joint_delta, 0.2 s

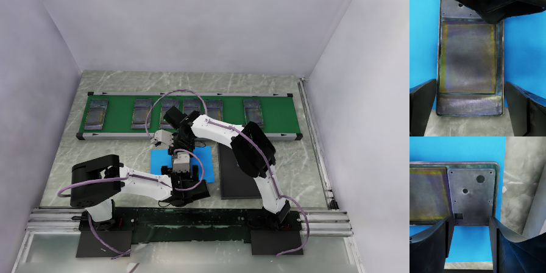R joints 50 123 93 -47 -11 -41, 272 32 28, -1 29 -96, 100 4 0, 44. L joints -78 98 47 -27 -54 -75, 168 47 24, 80 5 -59, 5 -100 -1, 80. Camera -181 -15 962, 49 -3 -87, -1 -100 3

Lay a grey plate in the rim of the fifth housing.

R500500500500500500495 L500500500501500500482
